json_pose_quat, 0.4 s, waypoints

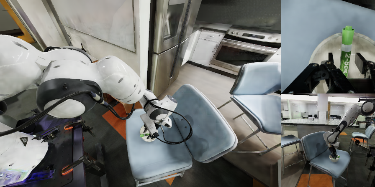R 557 -64 48, -44 -1 -90, -3 100 1, 46. Camera 393 -323 773, 30 64 -71, 90 -44 -1
{"arm": {"position": [0.557, -0.064, 0.048], "rotation": [0.227, 0.016, -0.974, 0.000], "gripper": 0.046}}

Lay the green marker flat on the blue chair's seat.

{"arm": {"position": [0.557, -0.065, 0.053], "rotation": [0.227, 0.012, -0.974, 0.003]}}
